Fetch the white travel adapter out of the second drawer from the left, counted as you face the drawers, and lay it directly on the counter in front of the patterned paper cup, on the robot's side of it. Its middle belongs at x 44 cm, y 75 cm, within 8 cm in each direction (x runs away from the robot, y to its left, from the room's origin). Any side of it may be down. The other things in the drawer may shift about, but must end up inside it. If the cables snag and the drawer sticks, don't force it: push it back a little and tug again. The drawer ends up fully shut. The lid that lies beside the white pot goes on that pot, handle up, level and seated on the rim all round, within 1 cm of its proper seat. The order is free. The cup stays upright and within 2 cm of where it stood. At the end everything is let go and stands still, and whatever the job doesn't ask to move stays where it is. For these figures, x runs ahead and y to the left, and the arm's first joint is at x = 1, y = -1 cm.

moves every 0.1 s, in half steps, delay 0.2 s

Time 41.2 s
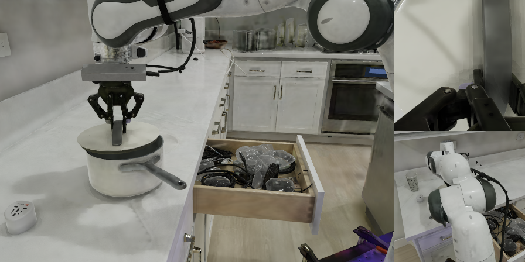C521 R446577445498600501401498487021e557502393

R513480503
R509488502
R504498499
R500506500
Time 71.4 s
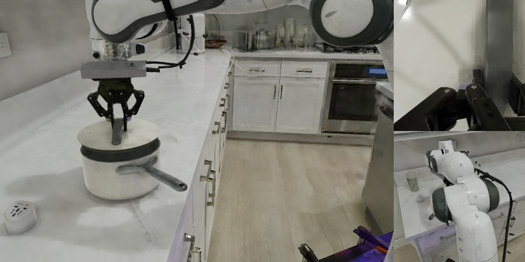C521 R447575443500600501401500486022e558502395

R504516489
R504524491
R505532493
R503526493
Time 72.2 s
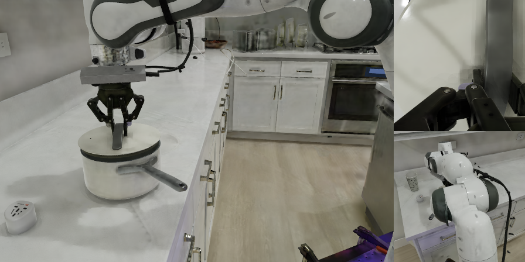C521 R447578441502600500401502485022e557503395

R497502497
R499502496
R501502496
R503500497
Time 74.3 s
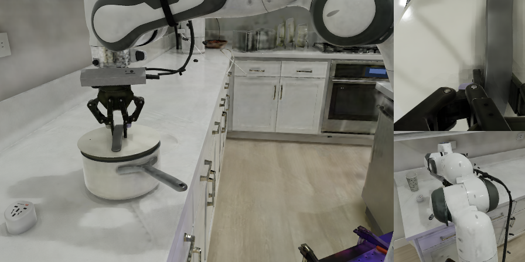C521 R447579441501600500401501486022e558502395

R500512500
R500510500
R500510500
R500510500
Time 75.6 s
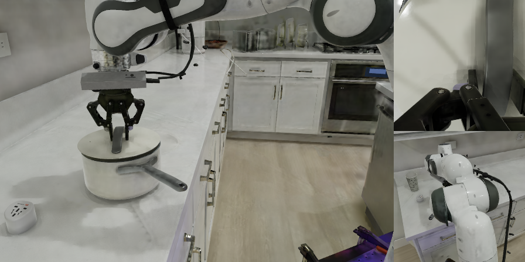C521 R447580441500600500401500486030e558502395

R500498498500500498540
R500496500500500500531
R498494500500500500523
R498474500500502500515
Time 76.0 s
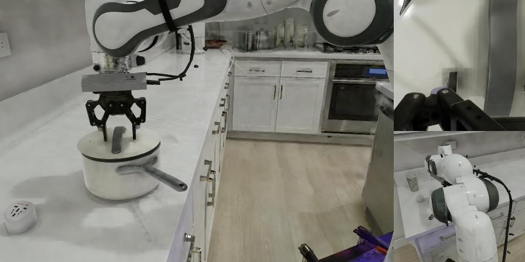C521 R447581441501600500401501486064e558502395

R498454500500502500506
R498424500
R502400500
R513380495
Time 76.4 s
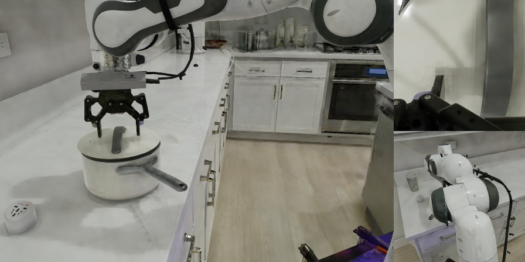C521 R447580441500600501401500486088e558502395

R525372492
R531382491
R533396490
R525430494
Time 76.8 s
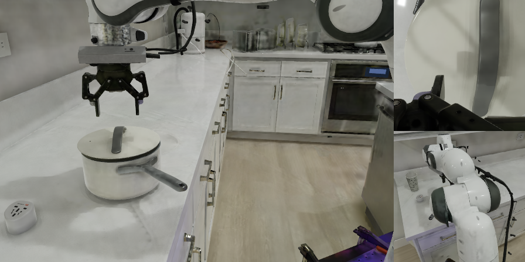C521 R448564440499600501401499487088e560500394

R516460498
R511482502
R507492503
R507494503
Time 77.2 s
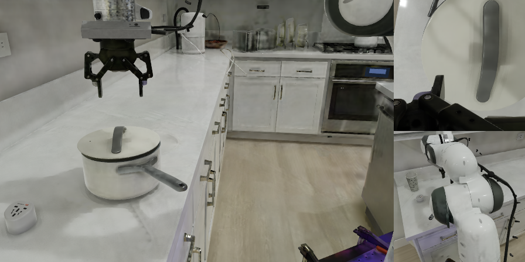C521 R451554439498600500401499487088e563498393

R507494503
R503492505
R499494506
R497496507
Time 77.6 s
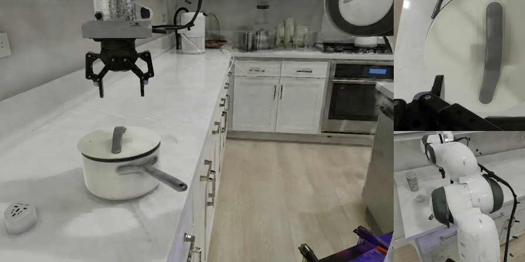C521 R452554438500600500401500487088e563498393

R497500507
R497502507
R499502504
hold
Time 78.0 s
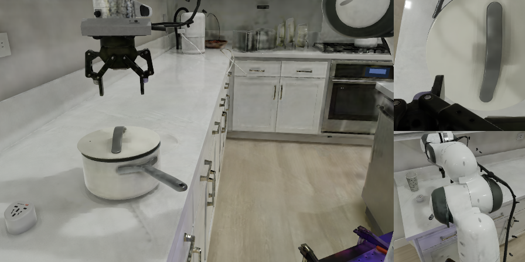C521 R452553438501600500401500487088e562499394

hold
hold
hold
hold
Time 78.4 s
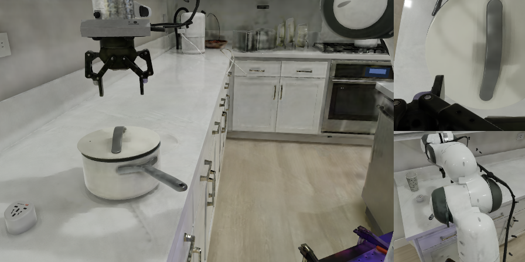C521 R451554439501600500401501487088e561499394

hold
hold
hold
hold
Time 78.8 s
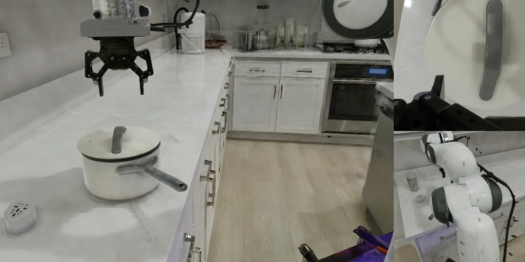C521 R451554439501600500401501487088e561499394

hold
hold
hold
hold
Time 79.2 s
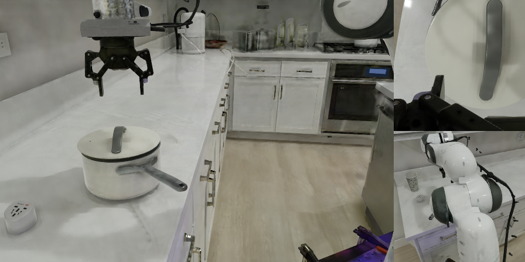C521 R451554439501600500401501487088e561499394

hold
hold
hold
hold
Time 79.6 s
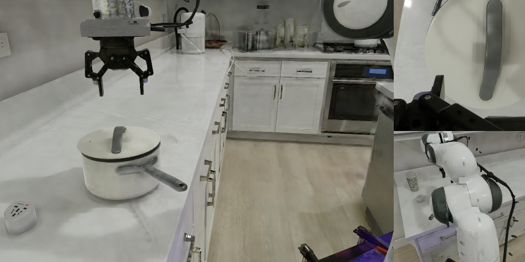C521 R451554439501600500401501487088e561499394

done
